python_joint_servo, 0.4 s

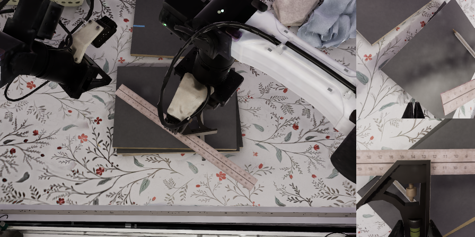R joints 50 134 129 -85 -12 -95, 267 -30 110, -18 14 -97, 58 81 1, 28. L joints -27 101 66 -31 30 9, 313 150 93, 9 -61 -79, -69 -61 39, 0. Camera -7 -1 875, 30 1 -95, 1 -100 -1
right.servo_j([0.879, 2.344, 2.243, -1.491, -0.209, -1.664])
right.gripper.move(0.028)
left.servo_j([-0.464, 1.756, 1.144, -0.545, 0.522, 0.163])
left.gripper.move(0.000)

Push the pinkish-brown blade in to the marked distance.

right.servo_j([0.879, 2.339, 2.233, -1.483, -0.206, -1.660])
right.gripper.move(0.000)
left.servo_j([-0.501, 1.755, 1.132, -0.521, 0.520, 0.128])
